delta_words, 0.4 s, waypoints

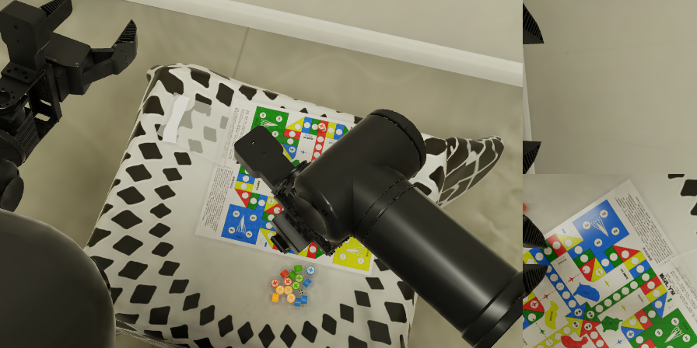R 47 920 263, -10 99 11, 75 0 67, 17. L -219 784 554, 37 27 89, 92 0 -39, 94. Camera 967, 0 93 36, 100 0 0

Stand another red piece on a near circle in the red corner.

R left 18 down 9 near 71 tipnear 5 ccw 14 tipright 6 open 1
